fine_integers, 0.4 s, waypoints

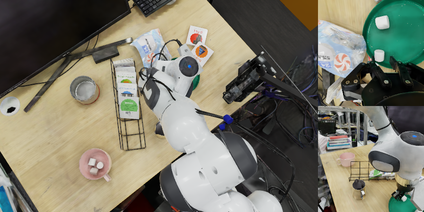R 561 -253 44, 28 -3 -96, -95 15 -28, 46. Camera 327 44 1170, 14 -15 -98, -71 -71 1
56136,-25331,4412,-19055,22323,-3062,4571

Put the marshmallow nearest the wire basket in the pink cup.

57095,-26002,2717,-19159,22385,-3154,4511
